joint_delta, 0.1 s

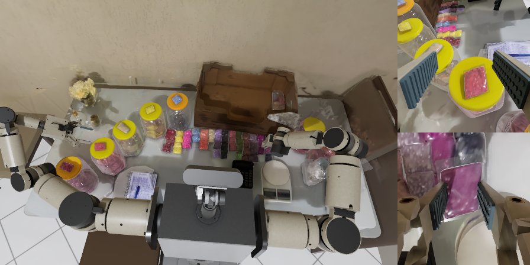R joints 19 82 118 83 98 -32 -100, 486 -337 84, 25 -7 -97, -17 -99 3, 31. L joints -9 26 -42 -58 -124 115 74, 352 544 315, 16 -77 -61, -98 -5 -19, 57. Camera -172 32 1280, 52 2 -86, 8 -100 2

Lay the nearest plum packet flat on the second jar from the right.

R553455562421597395406469 L500500500500500500500501
